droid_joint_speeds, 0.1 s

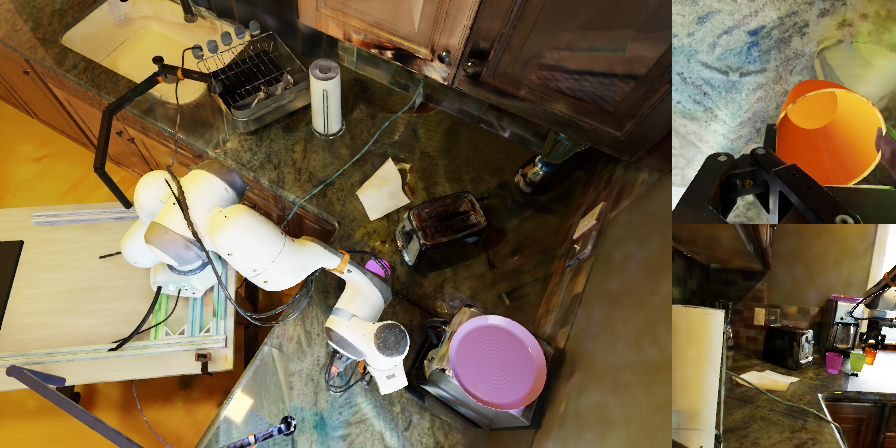R joints -40 21 6 -111 -1 131 -4, 508 -342 87, -1 4 -100, 50 87 3, 74. Camera 375 -519 1281, 5 45 -89, 100 -7 2

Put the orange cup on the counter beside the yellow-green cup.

[0.02, 0.01, -0.01, -0.02, -0.04, 0.04, 0.04, 0.62]
